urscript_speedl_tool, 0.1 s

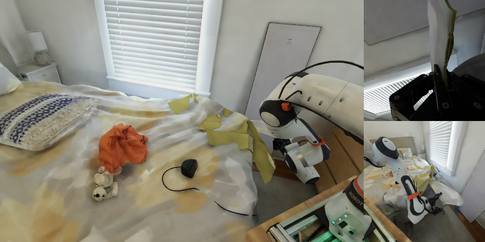R 593 691 918, -11 -3 99, -34 94 -1, 9. Camera 712, 2 56 83, 100 -4 0

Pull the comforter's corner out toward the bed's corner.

speedl(in_tool([0.005, -0.003, 0.008, 0.00, 0.00, 0.00]), a=5)
rq_move(255)
